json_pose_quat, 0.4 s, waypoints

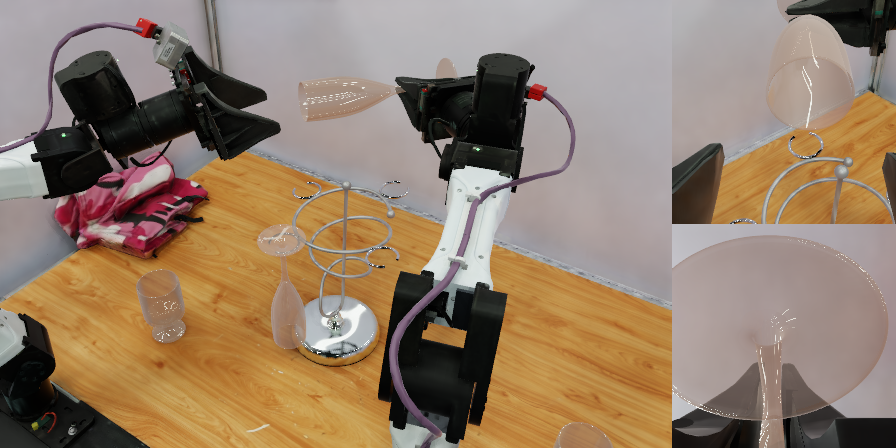R 494 -40 425, 63 77 -2, -3 0 -100, 9. L 334 93 426, 75 -62 24, -63 -77 0, 79. Camera -237 -397 820, 66 43 -62, 55 -84 0
{"right": {"position": [0.494, -0.040, 0.425], "rotation": [0.661, -0.670, 0.248, -0.228], "gripper": 0.009}, "left": {"position": [0.334, 0.093, 0.426], "rotation": [0.265, 0.580, -0.208, 0.742], "gripper": 0.079}}

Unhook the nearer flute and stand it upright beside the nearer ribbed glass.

{"right": {"position": [0.494, -0.040, 0.426], "rotation": [0.662, -0.670, 0.247, -0.229], "gripper": 0.000}, "left": {"position": [0.400, 0.033, 0.427], "rotation": [0.267, 0.581, -0.207, 0.741], "gripper": 0.080}}
